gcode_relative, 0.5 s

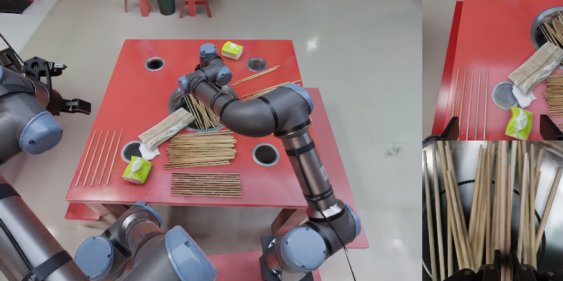R 781 -52 8, 0 0 -100, 31 -95 0, 13. L 378 361 419, 47 -1 -88, -2 -100 0, 88. Camera -116 -46 989, 54 -1 -84, -4 -100 -2

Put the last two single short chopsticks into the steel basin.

T1 G91 G1 X0.5 Y0.2 Z-5.5 A0.0 B0.0 C0.0 S30.7
T2 G91 G1 X0.0 Y0.0 Z0.0 A0.0 B0.0 C0.0 S87.6
